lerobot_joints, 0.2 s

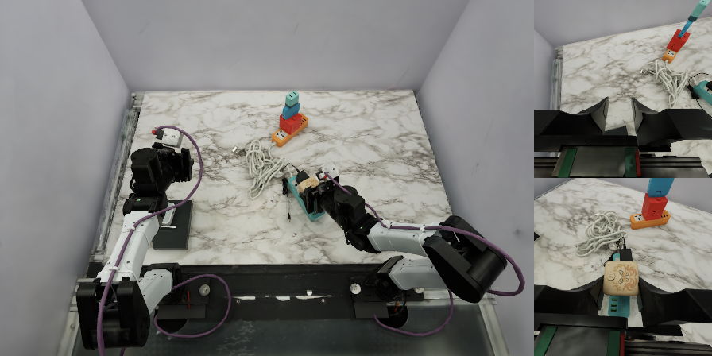R joints 40 75 16 41 11 2, 283 -100 93, 83 46 -31, 49 -87 0, 58. L joints 1 58 33 4 15 5, 339 276 183, 91 -22 -34, -24 -97 0, 45. Camera -168 41 960, 49 -1 -87, -1 -100 0
{"right_j1.pos": 39.9, "right_j2.pos": 74.6, "right_j3.pos": 15.7, "right_j4.pos": 41.2, "right_j5.pos": 10.5, "right_j6.pos": 2.4, "right_grip.pos": 64, "left_j1.pos": 1.1, "left_j2.pos": 57.8, "left_j3.pos": 33.3, "left_j4.pos": 4.4, "left_j5.pos": 14.7, "left_j6.pos": 4.6, "left_grip.pos": 50}

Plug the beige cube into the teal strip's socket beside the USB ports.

{"right_j1.pos": 38.6, "right_j2.pos": 75.3, "right_j3.pos": 18.4, "right_j4.pos": 35.5, "right_j5.pos": 8.6, "right_j6.pos": 2.9, "right_grip.pos": 18, "left_j1.pos": 1.1, "left_j2.pos": 57.8, "left_j3.pos": 33.3, "left_j4.pos": 4.4, "left_j5.pos": 14.7, "left_j6.pos": 4.6, "left_grip.pos": 50}
